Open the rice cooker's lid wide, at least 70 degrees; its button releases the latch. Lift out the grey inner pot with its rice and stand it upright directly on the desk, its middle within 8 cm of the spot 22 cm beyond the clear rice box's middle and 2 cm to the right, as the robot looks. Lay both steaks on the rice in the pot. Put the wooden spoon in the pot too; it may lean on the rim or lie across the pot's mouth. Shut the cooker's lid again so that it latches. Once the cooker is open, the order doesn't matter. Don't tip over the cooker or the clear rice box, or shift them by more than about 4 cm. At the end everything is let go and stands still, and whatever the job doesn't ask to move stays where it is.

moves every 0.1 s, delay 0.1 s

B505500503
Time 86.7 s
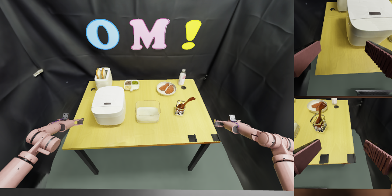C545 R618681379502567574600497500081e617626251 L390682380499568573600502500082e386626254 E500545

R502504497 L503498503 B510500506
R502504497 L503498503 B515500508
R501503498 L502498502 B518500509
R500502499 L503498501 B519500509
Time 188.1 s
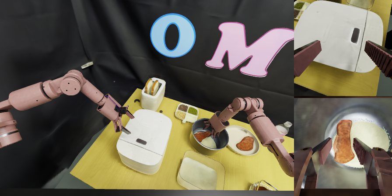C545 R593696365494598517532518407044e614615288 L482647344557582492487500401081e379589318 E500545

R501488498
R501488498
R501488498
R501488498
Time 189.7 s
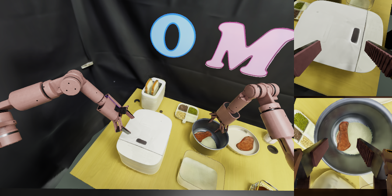C545 R595675362494599516533517407060e619613290 L482647344557582492487500401081e379589318 E500545

R500488501501500500518
R500488500500501500512
R500493501500501500508
R500498501
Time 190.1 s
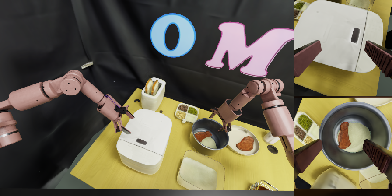C545 R595670362494598517532518407079e620611292 L482647344557582492487500401081e379589318 E500545

hold
hold
R505503500499499500500e502500500
R517509498498497499500e507500498
R533516496497495498500e514500496
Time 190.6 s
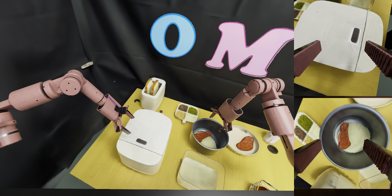C545 R597670362494599516533517407080e621611292 L482647344557582492487500401081e379589318 E500545

R549522493495494497500e519499494
R560525489494493497500e522497493
R564524486494492497500e525496492
R567522483494493497500e525495492
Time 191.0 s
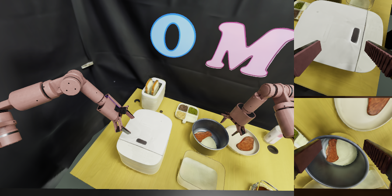C545 R618679358497600508544509411080e629610289 L482647344557582492487500401081e379589318 E500545

R566518482495493498500e524494492
R560514483496493499500e522494492
R551510485497494499500e519494493
R538507488498496499500e514496494
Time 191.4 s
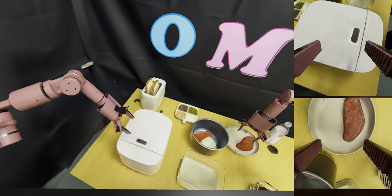C545 R645687351499600502554502416080e638608286 L482647344557582492487500401081e379589318 E500545

R524504492e509498496
R508501497e503500497
hold
hold
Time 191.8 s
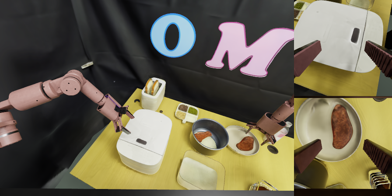C545 R653688348500600500556500417080e642606285 L482647344557582492487500401081e379589318 E500545

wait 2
R500506500
R500512501
R501513501
R500513501
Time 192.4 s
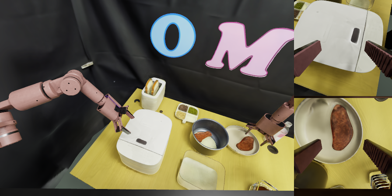C545 R654691349500600501556501417080e641606285 L482647344557582492487500401081e379589318 E500545

R500513500
R500513500
R500513501
R499513500
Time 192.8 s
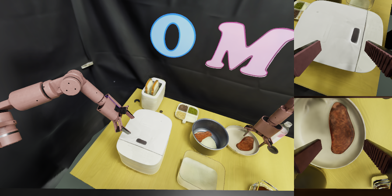C545 R654696349500600501556501417080e640607286 L482647344557582492487500401081e379589318 E500545

R499508500
R499507500
R500509500500501500500
R500509500
